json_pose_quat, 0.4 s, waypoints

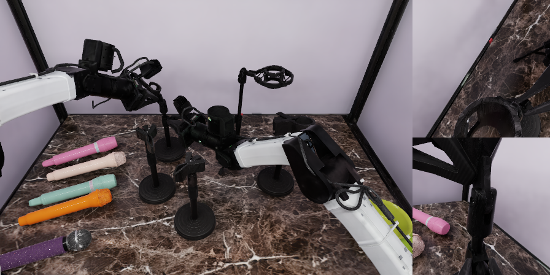R 515 100 143, 58 81 -2, 81 -57 16, 18. L 528 156 227, 60 -60 -53, -80 -50 -33, 36. Camera -171 -21 648, 77 2 -64, 2 -100 -1
{"right": {"position": [0.515, 0.100, 0.143], "rotation": [0.269, -0.605, -0.377, -0.648], "gripper": 0.018}, "left": {"position": [0.528, 0.156, 0.227], "rotation": [0.092, 0.724, -0.491, 0.475], "gripper": 0.036}}

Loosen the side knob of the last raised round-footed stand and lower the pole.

{"right": {"position": [0.504, 0.109, 0.139], "rotation": [0.250, -0.582, -0.415, -0.653], "gripper": 0.000}, "left": {"position": [0.524, 0.156, 0.221], "rotation": [0.091, 0.718, -0.482, 0.493], "gripper": 0.000}}
